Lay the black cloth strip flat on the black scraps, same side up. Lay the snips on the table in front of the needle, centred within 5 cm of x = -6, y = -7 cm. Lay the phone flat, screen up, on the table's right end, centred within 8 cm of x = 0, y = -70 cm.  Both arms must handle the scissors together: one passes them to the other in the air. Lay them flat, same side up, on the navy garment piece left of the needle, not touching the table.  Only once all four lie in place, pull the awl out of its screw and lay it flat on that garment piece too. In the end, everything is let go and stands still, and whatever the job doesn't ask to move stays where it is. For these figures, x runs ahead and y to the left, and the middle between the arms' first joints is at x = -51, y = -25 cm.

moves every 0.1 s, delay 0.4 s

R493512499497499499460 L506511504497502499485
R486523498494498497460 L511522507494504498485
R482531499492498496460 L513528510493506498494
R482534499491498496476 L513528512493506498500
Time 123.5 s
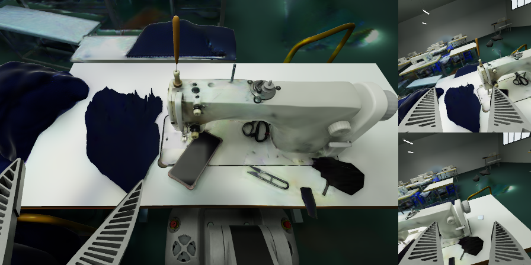C559 R604565267503540592596525486119e586525105 L467559271497534594595531492119e418500129

R484532500492497497485 L512526511494506498500e496517517
R484532501493497497500 L513526512494506498500e496517519
R484534501492498496500 L513529512493505498500
R484534502492498496500e507523518 L513529514494505498500
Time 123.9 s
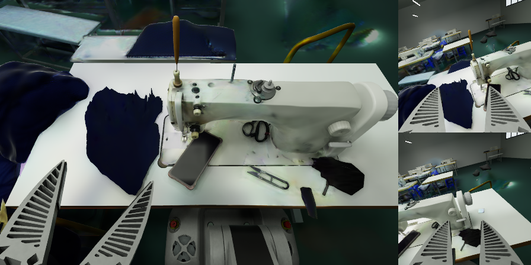C559 R598574266503547588597520486060e588528106 L471568273503542591595527484103e416504134

R490522502495499497500e507516513 L508518510496504499500
R489523503495498498500 L507518511496504499500
R486531503493498498500 L511526512495505498500
R484535504493498497500 L511529514494505498500
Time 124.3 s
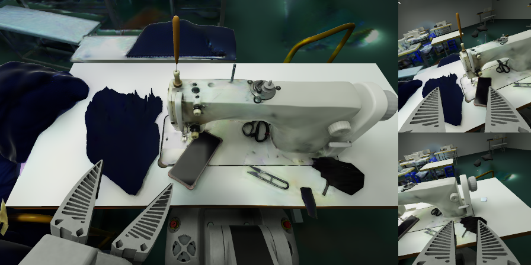C559 R591589266503557582598514487050e590536112 L477582278513551585594521473103e414510143

R491522504496499497500 L506517511496503499500
R493523504495499497500 L506517512497503500500
R489531504494498497500 L511526512495505499500
R486535506493498497500 L509528516494505498500
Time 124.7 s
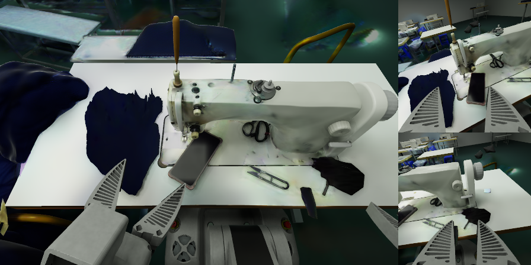C559 R585599267502564577599510489050e590543119 L482592281520557580593516466103e412514152

R492523505495499498500 L504516514497503499500
R493520506496499498500 L504516515497503500500
R491527505495499497500 L509526514495504499500
R489531506494499497500 L508527520495504498500
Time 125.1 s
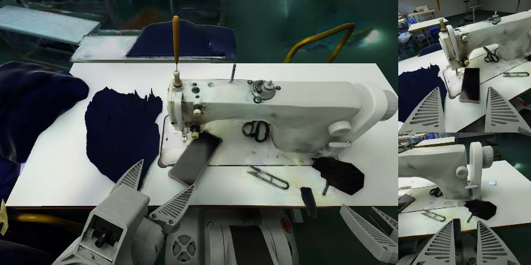C559 R580610268503570572599506491050e588548126 L486602285526562574591511459103e412518161

R491526506496499498500 L507523521496503498500
R494520506497499498500 L505518519497503499500
R496516504497499498500 L503514516498502499500
R496513503 L501512513499502500500
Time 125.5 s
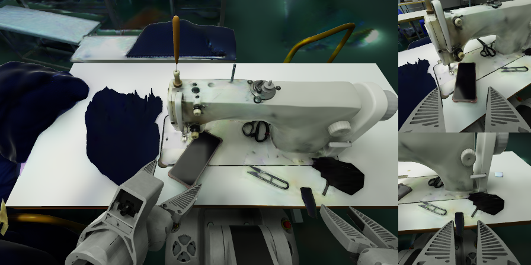C559 R576620270504574567600502492050e586553132 L490613289531567568588506453103e413522171

R498509501 L501508508
R500504501 L501506507499501500500
L502508505
L500507506499501500500
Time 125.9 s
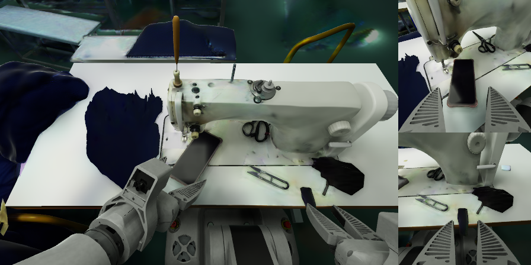C559 R573626272504576564600500494050e584555137 L493620294535569564586503450103e415526178

R501502499 L501506505
R501502499 L500505504
L500505503499500500500
L500505503
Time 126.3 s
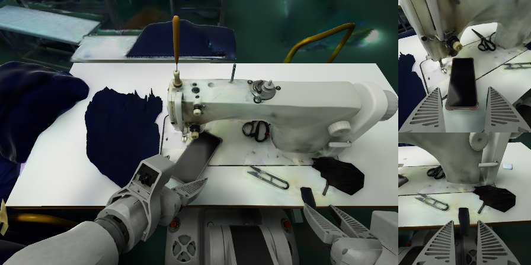C559 R573627273504576564600500493050e584556138 L494623295536570562586501449103e416528181

L500504503499501500500
L501504502
Re504502503 L499503502
Re504502503 L499502500
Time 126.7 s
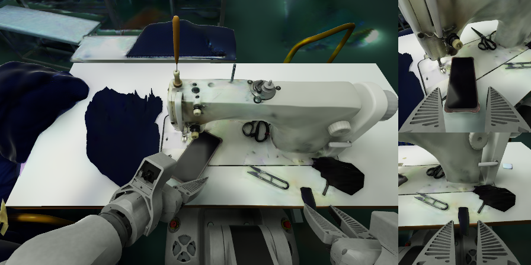C559 R574627272504577564600500493050e584556138 L494625297536570561586501448103e417529182

hold
hold
hold
R499500500499500500491 L501506505
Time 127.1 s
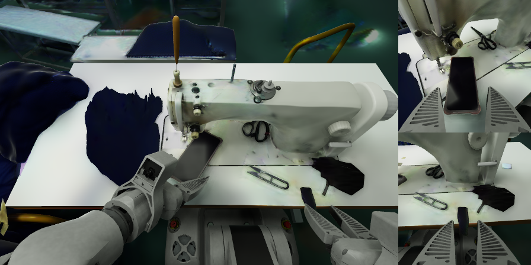C559 R574627272505577564600500493050e584556138 L495625297537570561585500448103e417530183

R500500500499500500491 L502510510499499500500
R500500500500500500495 L502505510
R499504501 L501505506
R498507501 L500509503
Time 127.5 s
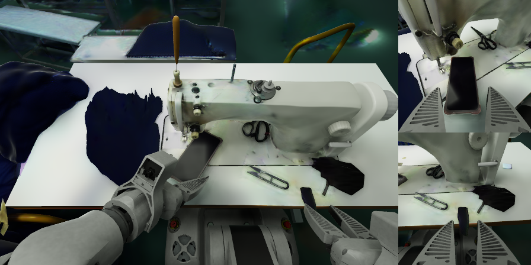C559 R574627272505577564600500493047e585556138 L495627297537571560585500447103e417530184

R498508500499499500500 L500508503
R499505502 L501505503
R500504502 L501502502
R501505501
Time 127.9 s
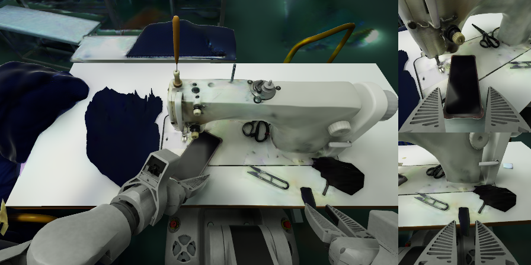C559 R573628273504577564600500493041e585556139 L495630300536571560586500448103e419533186

R501505501
R501505501
R501505501
R501503501
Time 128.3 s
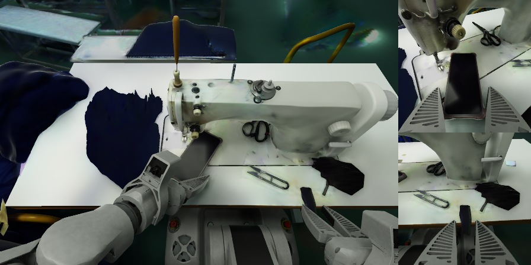C559 R572631273504577563600500494041e585556139 L495632300536571560586500448103e420534186

hold
hold
hold
hold
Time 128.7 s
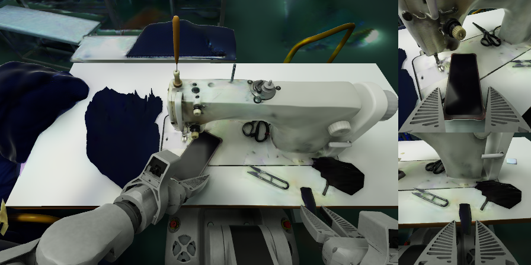C559 R573632273504577563600500494041e585556139 L495632300537571560586500448103e420534186

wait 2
R500501500500500500460 L500500500500500500460
R500501500500500500460 L500500500500500500460
R500500500500500500478 L500500500500500500460
R500499500500500500487 L500500500500500500460
R500499500500500500488 L500500500500500500460
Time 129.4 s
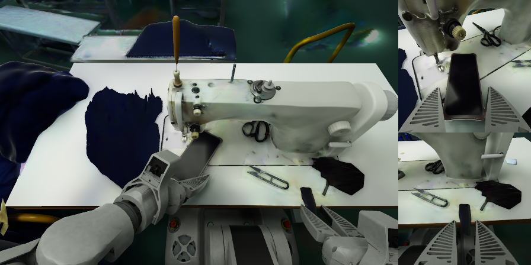C559 R573632273504577564600500494031e585557139 L495632300537571560586500448093e420534186

R500500500500500500488 L500500500500500500460
hold
hold
R500489506 L500487497500501500490
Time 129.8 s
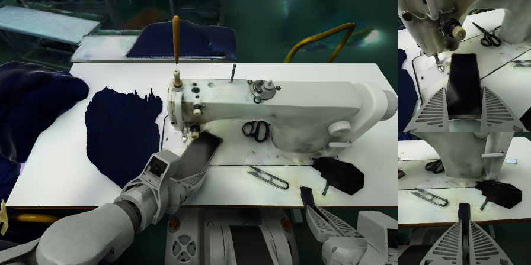C559 R573633273504577563600500494012e585557140 L495632301537571560586500448080e420533186

R500479511 L499475493500502500490
R510474519501497501490 L507478491501509501490
R520476523501493501490 L514489489501515501490
R515484516501494500490 L509492497502510501490
R518491514501491499490 L507493501503509501490
R526496514500488500490 L513495497502513501490
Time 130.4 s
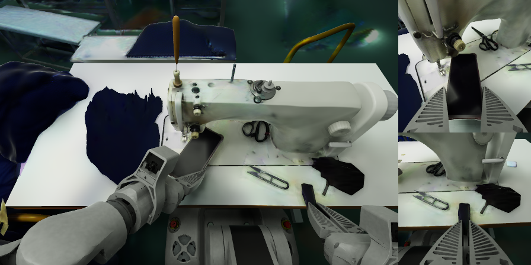C559 R573629275503578563600500495012e585558142 L496626299539571559584500446080e418531186

R530496514501489499490 L511495499502512501490
R529501512500488499490e560493515 L510494502503512501490
R533501513500487499490e567486517 L513494499503513501490
R534500513500489498490 L511493501503511501490
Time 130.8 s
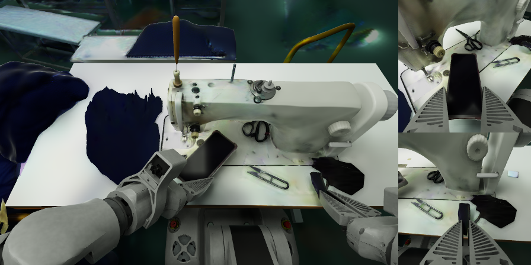C559 R581624281495577563600501507012e595560149 L501624296548570553573501432080e416526188

R531501512500489499490 L513493500503513501490
R533500514500488500490 L517494498503517502490
R526500510500493499490 L510493502502511501490
R518508507501496498490 L511491504503511500490
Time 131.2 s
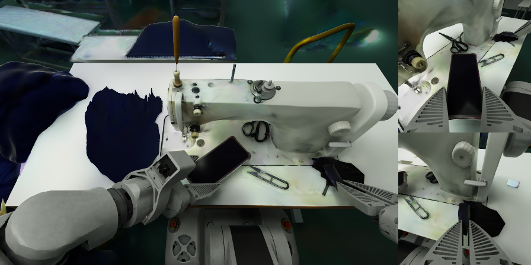C559 R592623286484577561597501524012e618558156 L507623294556570545559504420080e416524193

R512516505500495500490 L517494498503516501490
R510512503 L520492499503518501490
R507503503 L518490502504516500490
L513491503503511500490
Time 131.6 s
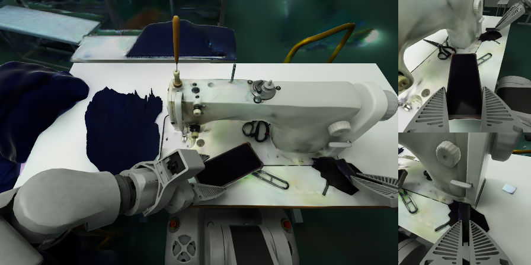C559 R601624290476577559593501537012e632551160 L512622292562570535543507410080e417524198

L511493502502509500490
L511495501502508500490
L510495501502507500490
L508496501501506500490
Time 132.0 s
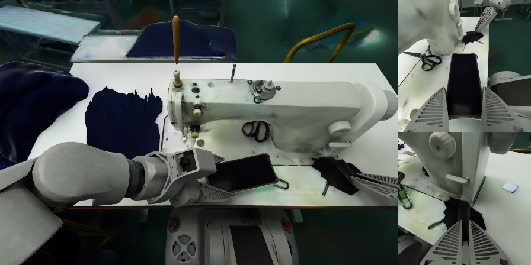C559 R604627291474578558592501540012e635550162 L519621289568570522521510403080e419524205

L505496502501504500490
L505496502501503500490
L505497500501504500490
L506497500501505500490
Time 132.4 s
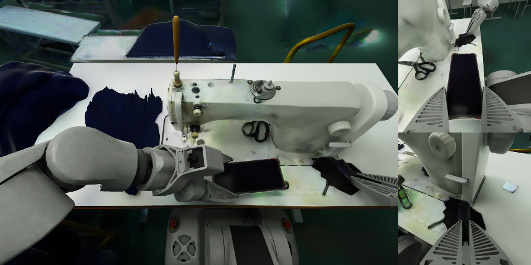C559 R604628291474578558592501540012e635550162 L522620289569570515510512401080e421525209

L506497500501505500490
L505497501501504500490
L503498501
L501498501
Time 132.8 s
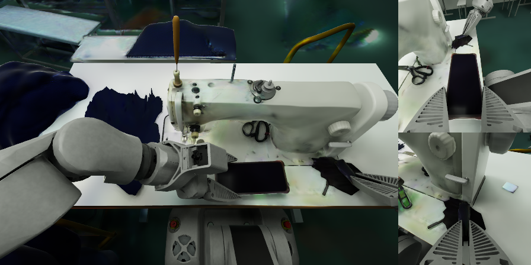C559 R604628292474578558592501540012e635550162 L524619288570571511503513401080e423525211

hold
hold
R500500500501500500540
R500500500501500500540
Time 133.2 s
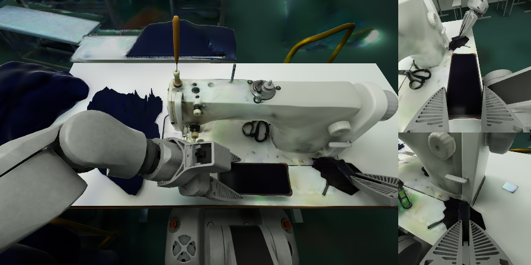C559 R604628292474578558592501540012e635550162 L525619288570571509499514401080e424526213

R500501498500500500540
R500500499500500500540
R500500499500500500540
R500500500500500500539
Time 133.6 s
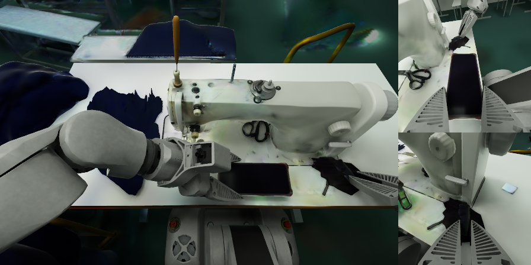C559 R604627292474577558592500540032e635550161 L525619288570571509499514401080e424526213

R500500500500500500523
R500499500500500500510
hold
hold
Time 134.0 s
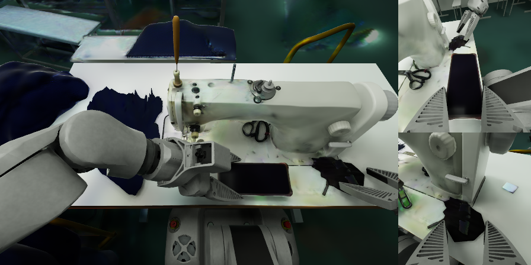C559 R604628291474577558592500540099e635550161 L525619288570571509499514401080e424526213

hold
hold
R500487497
R501475494
